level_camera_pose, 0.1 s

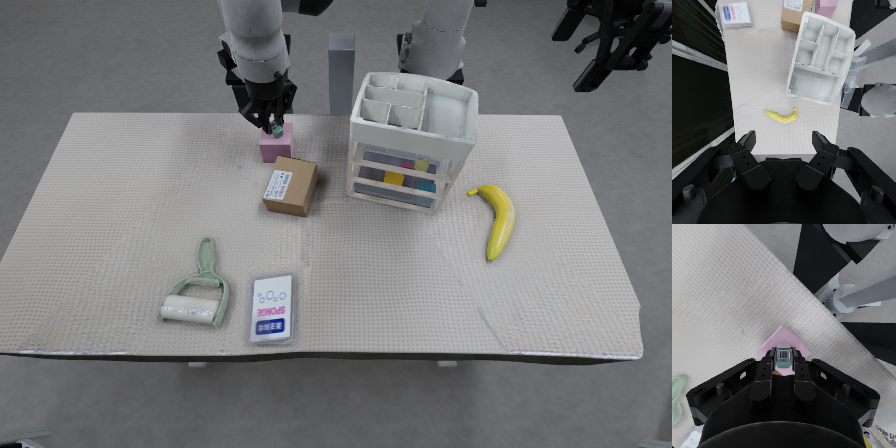R -142 559 538, -6 100 7, 74 0 67, 22. L 284 264 357, 0 100 0, 2 0 100, 85. Camera 659, 0 89 45, 100 0 0
R465640384494600507574500567022 L571566339500600500502500600085

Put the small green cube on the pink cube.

R465640384495600507574500567004
